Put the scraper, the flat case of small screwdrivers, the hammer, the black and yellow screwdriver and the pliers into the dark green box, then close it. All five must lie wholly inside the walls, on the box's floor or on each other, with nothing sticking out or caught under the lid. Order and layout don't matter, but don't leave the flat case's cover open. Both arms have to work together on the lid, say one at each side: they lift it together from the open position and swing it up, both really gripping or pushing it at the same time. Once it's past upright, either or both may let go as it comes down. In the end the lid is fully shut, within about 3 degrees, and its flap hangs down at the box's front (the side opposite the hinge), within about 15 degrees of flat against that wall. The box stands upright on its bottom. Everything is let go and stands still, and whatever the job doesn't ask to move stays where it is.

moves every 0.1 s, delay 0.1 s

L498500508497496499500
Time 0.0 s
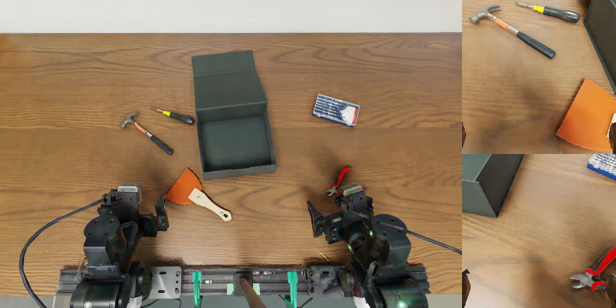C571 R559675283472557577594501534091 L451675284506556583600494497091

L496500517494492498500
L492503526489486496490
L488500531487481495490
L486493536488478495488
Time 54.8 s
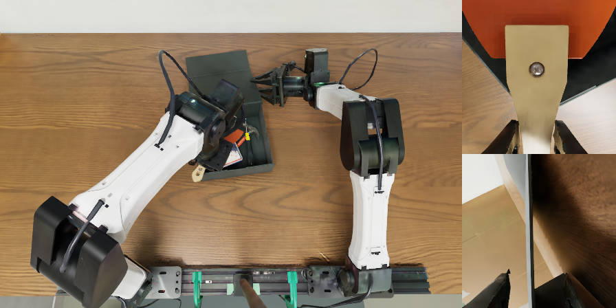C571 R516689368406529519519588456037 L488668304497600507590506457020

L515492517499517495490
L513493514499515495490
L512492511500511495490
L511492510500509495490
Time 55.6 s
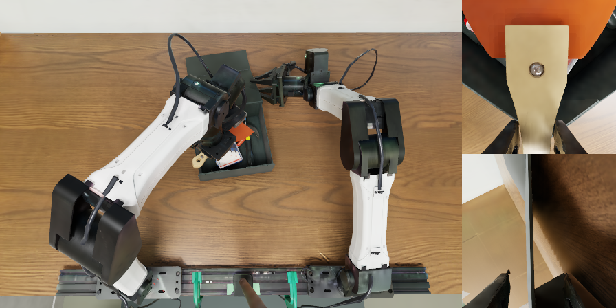C571 R516689368406529519519588456037 L490669310499600505578504437020

L510491506500504495490
L510490504501503495490
L510491504501502495490
L509491504501501495490
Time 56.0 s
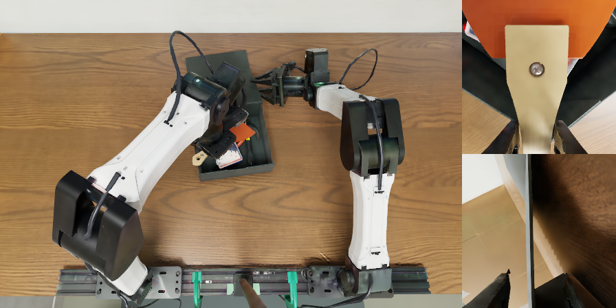C571 R516689368406529519519588456037 L490669311500600504575503434020

L509491504501501495490
L508492503501500496490
L505495502
L502498500
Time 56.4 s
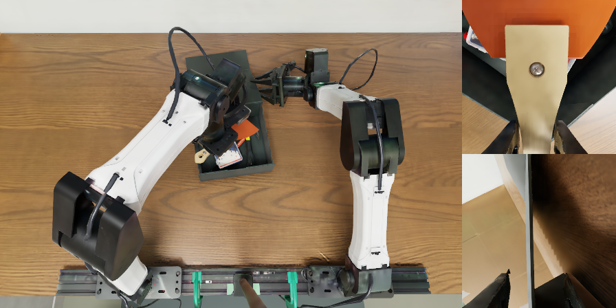C571 R516689368406529519519588456037 L492667312503600505575501433020

hold
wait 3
L504512502
L509524503
L511535505
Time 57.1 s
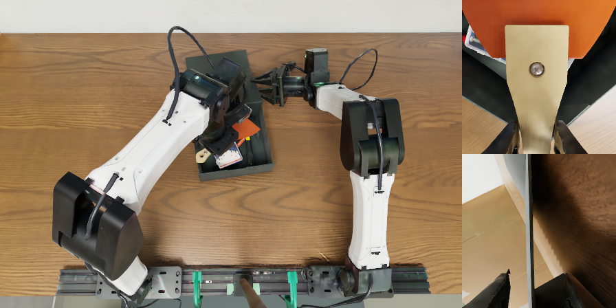C571 R516689368406529519519588456037 L493667313505600506575501433020

L509542501496499502490
L506537498496499503490
L503531494501499499490
L501528491504499496490
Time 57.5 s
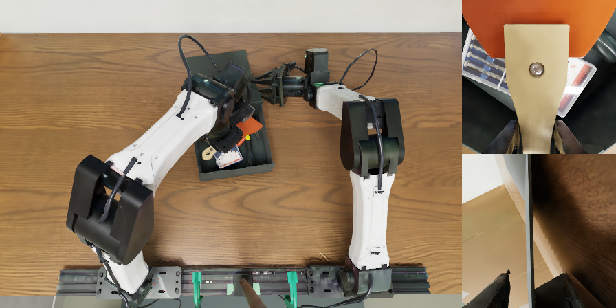C571 R516689368406529519519588456037 L496676317505600507575501434020

L499526489505500495490
L498515489504500496490
L498511488503500495490
L499510488503500495490
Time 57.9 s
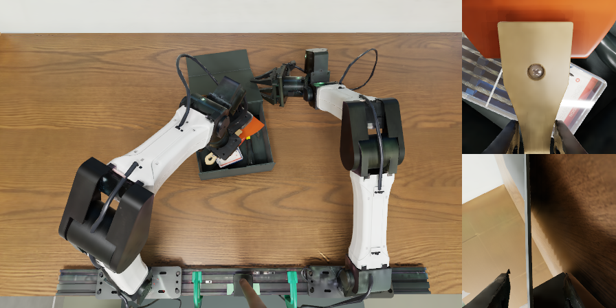C571 R516689368406529519519588456037 L496683317511598515576502435020

L499511487503501495490
L499511487503501495490
L498511487502501495490
L497509488501501495490
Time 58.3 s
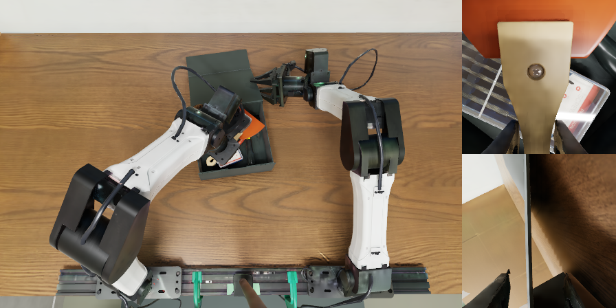C571 R516689368406529519519588456037 L497686317516596522575502434020

L497507488500500497490
L496505488
L497502490
L497503490
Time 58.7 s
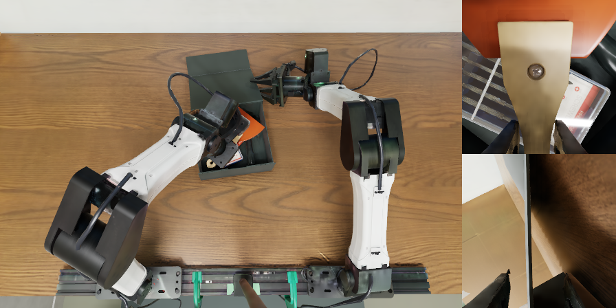C571 R516689368406529519519588456037 L497688317519595523576501434020

L497503491
L497502491
L498501494
L500498498
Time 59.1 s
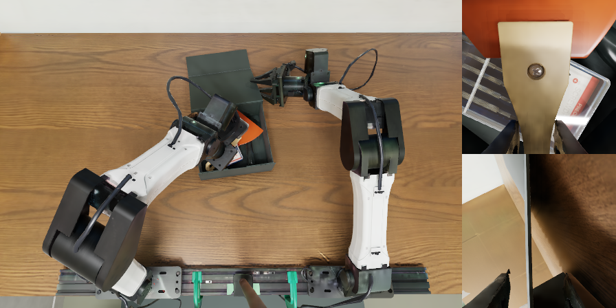C571 R516689368406529519519588456037 L496689314519596522575500434020

L501498500
L501498501
L501498501
L501498501
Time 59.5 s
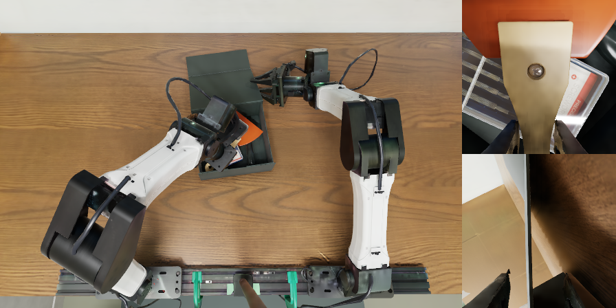C571 R516689368406529519519588456037 L496689314519596522575500434020

hold
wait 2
L501499500500500500514
L501499500500500500514
L501499500500500500512
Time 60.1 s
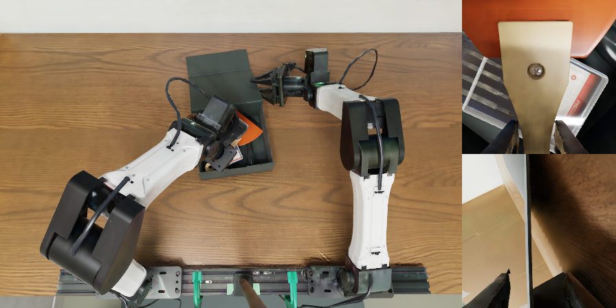C571 R516689368406529519519588456037 L496688314519596522576500435027

hold
hold
hold
L501487502
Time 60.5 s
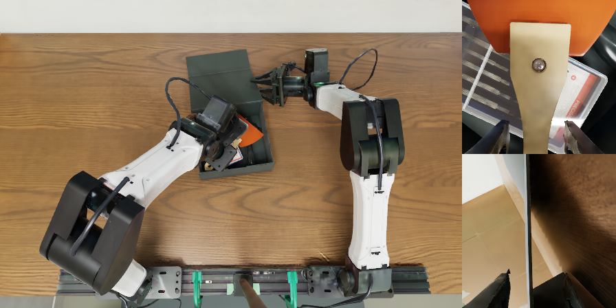C571 R516689368406529519519588456037 L496688314519596522576500435033

L501474503
L500456510501499498500
L500443517503498495500
L494455522500493489500
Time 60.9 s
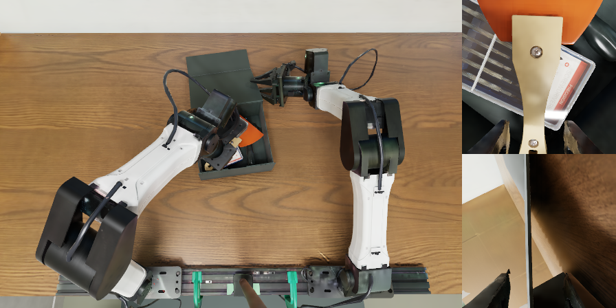C571 R516689368406529519519588456037 L495683312517597519576499435033

L487473525497489485500
L482490523492487482500
L482497521489486481500
L484500522489486480506
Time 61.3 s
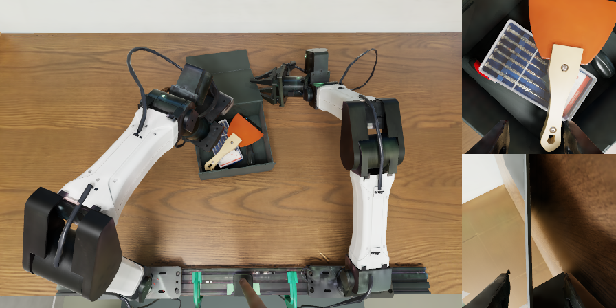C571 R516689368406529519519588456037 L489671320529593521583487445033

L484505522487486479506
L484506521487487479505
L484504522487486478500
L484502523488486478500
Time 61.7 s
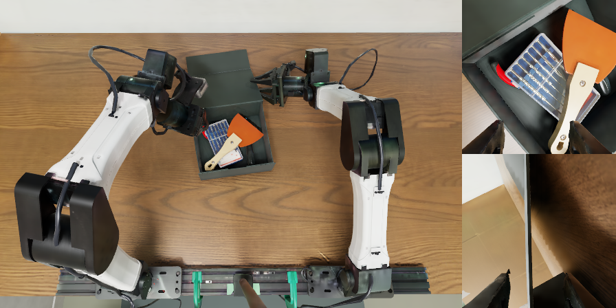C571 R516689368406529519519588456037 L483670327541589519586468460039

L484502523488486478500
L484502523488486478500
L483503523488486478500
L482503524488486477505
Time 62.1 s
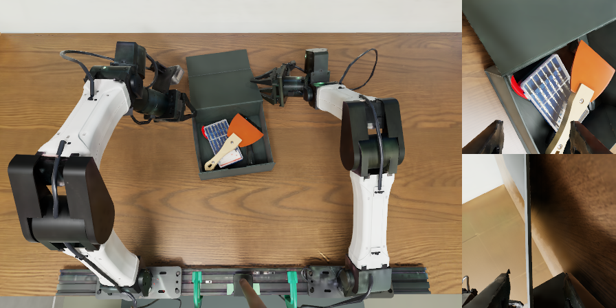C571 R516689368406529519519588456037 L474669335557580518582446481040

L481502524488485477505
L481503525488485477505
L480503526488485477500
L483506525488485477500
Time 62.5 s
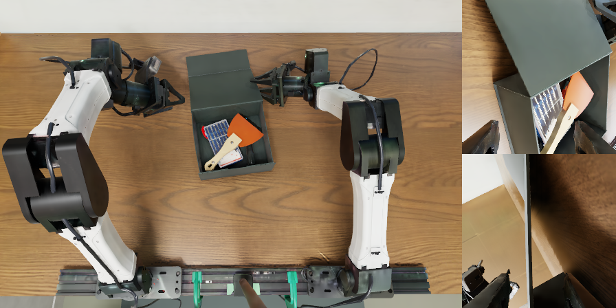C571 R516689368406529519519588456037 L467669343569569522571429500047

L485509523487485477500
L490512521487485476500
L492513520488484476500
L497516515486484476500
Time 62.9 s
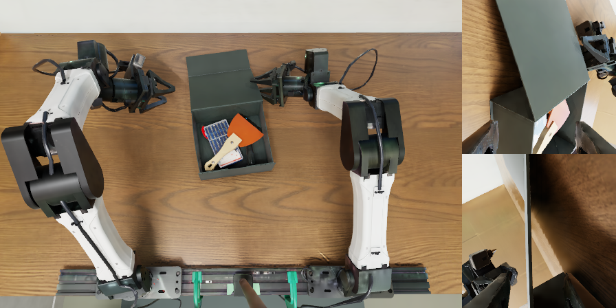C571 R516689368406529519519588456037 L461670351577556529554417515047

L501523507482484475500
L507534500478484473500
L510540497476484473500
L513542494473485472500
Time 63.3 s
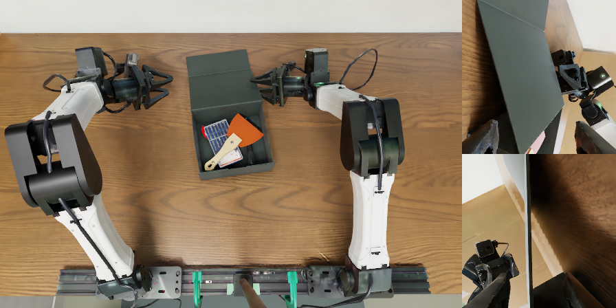C571 R516689368406529519519588456037 L461672358581540542534408521047

L517542494472486473500
L521539496473490479500
L525537496474495484500
L525532498481498490500
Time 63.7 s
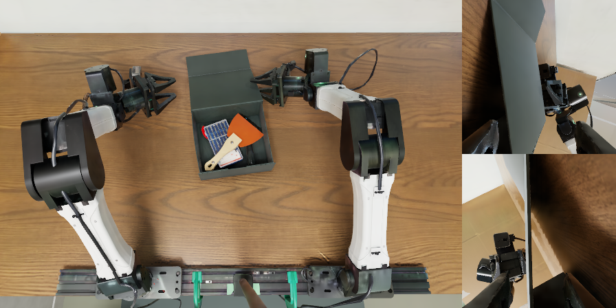C571 R516689368406529519519588456037 L464679360582528550511407535047

L519529500487499495500
L514528500489499497489
L511527501492499499489
L511523502494499499494
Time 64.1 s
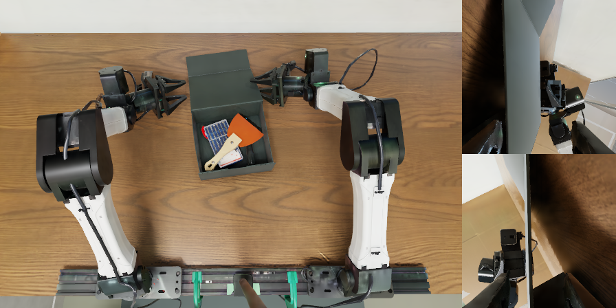C571 R516689368406529519519588456037 L470682361584527547505410543040

L510521503496499500500
L510521503495499500500
L512523503495500500500
L512522502496501500500
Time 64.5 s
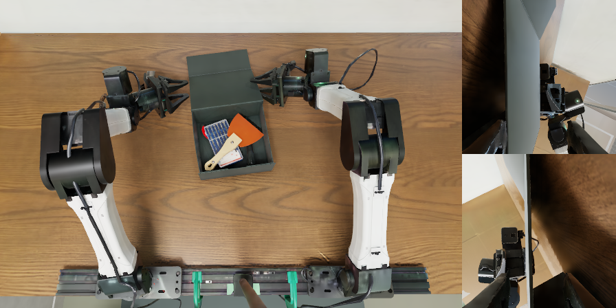C571 R516689368406529519519588456037 L471682362583527548504410544037

L512521501496501500500
L511520500496501500500
L511520500496502500500
L510520499496502500500
